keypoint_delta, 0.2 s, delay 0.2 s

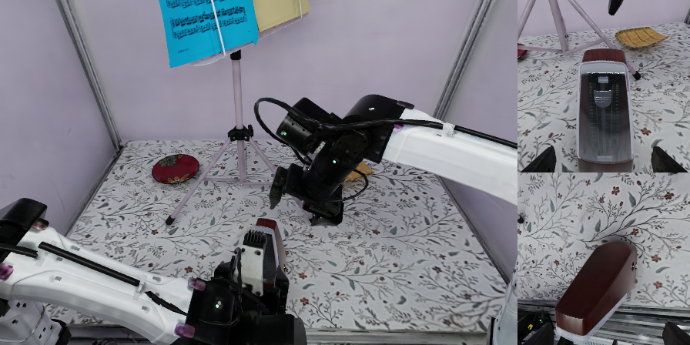R 63 433 392, -32 93 20, 91 36 -19, 83. L -9 498 313, 20 35 92, 98 1 -22, 75. Camera 653, -1 65 76, 100 1 0

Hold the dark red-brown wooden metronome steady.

R518484495485485510488502510 L500500500504500499496500501
